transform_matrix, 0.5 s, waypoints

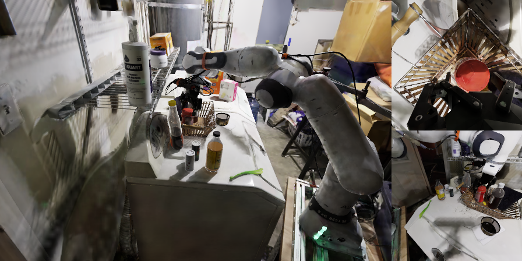R 705 -236 113, 7 24 -97, 92 -38 -3, 85. Camera 267 662 621, 33 -78 -53, -90 -42 6
matrix: 0.374 0.925 0.073 0.705 0.892 -0.380 0.245 -0.236 0.254 -0.027 -0.967 0.113; gripper: 0.085

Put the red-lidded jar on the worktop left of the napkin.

matrix: 0.386 0.918 0.093 0.704 0.883 -0.396 0.253 -0.233 0.269 -0.016 -0.963 0.113; gripper: 0.032
